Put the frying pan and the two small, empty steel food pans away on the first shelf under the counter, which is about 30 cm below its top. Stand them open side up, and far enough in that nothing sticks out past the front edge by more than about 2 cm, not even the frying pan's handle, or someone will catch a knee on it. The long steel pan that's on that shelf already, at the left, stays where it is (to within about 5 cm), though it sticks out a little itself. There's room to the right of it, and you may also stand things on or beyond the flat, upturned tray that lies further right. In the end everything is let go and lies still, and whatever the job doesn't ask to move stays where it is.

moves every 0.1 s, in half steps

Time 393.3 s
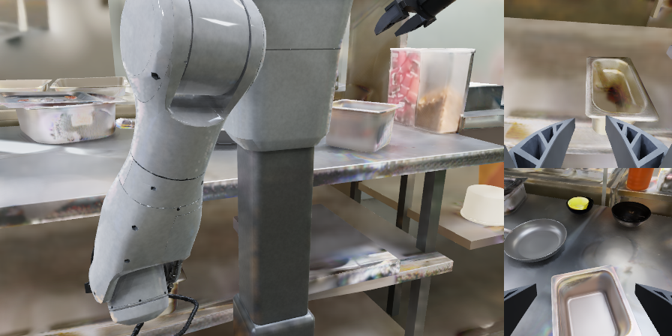C517 R581504511445557561576503565089e614473394 L442613427474550582594493534039e484506355

L481494493499502498500e498498496
L464488486497504495500e499494494
L442476477494504492500e499490489
L431462471493504490500e500486487
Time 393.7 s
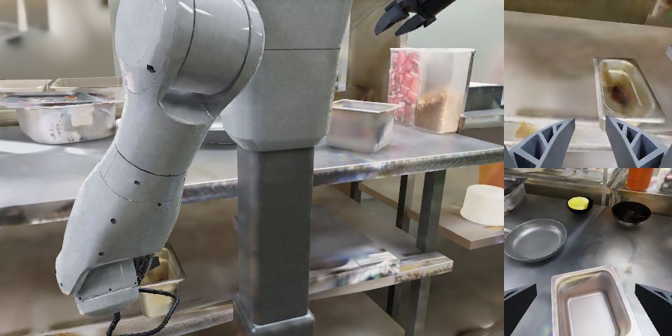C517 R581504511445557561576503565089e614473394 L435610424480554582594488532039e484505353

L424442468495504489500e499484485
L427424464498506487500e498482483
L434404465500510487500e498480483
L442388468502512486500e498480483
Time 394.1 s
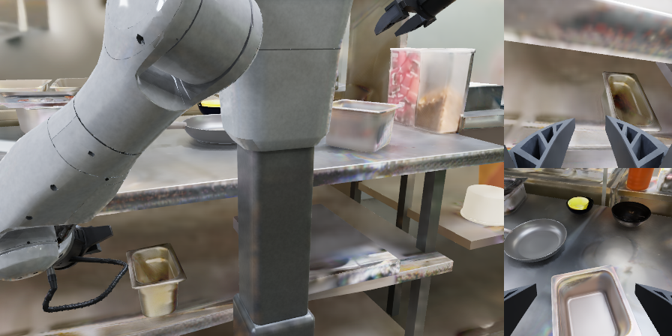C517 R581504511445557561576503565089e614473394 L422593418492556582594477526039e484501350

L455372475505512487500e498478483
L473366480506514486500e500478482
L488366484506514486500e499480485
L497376488506514488500e500482487
